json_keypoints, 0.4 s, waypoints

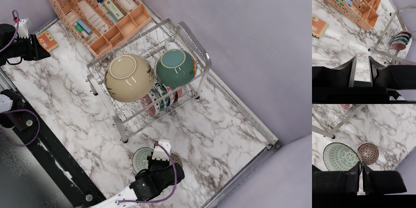R 309 -315 229, 50 40 -76, 68 -73 6, 4. L 250 324 241, 75 -5 -65, 41 -74 54, 35. Camera 222 -401 1592, 16 19 -97, 75 -66 0
{"right": {"points": [248.7, -363.7, 320.5, 300.7, -306.3, 228.0, 317.2, -324.0, 229.5]}, "left": {"points": [159.0, 330.1, 319.3, 260.9, 303.8, 255.4, 238.2, 344.1, 226.1]}}

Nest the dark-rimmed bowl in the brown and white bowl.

{"right": {"points": [317.8, -426.5, 270.2, 350.1, -364.8, 171.9, 360.8, -381.1, 167.3]}, "left": {"points": [159.1, 330.1, 319.4, 261.2, 303.6, 255.8, 238.2, 344.4, 226.1]}}
